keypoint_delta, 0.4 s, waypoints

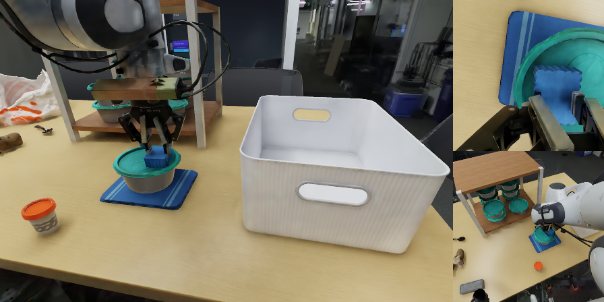R -160 249 486, 0 100 1, -100 0 1, 36. Camera 338, -1 46 89, 100 2 0

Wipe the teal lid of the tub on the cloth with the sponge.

R456458503465500497537501496
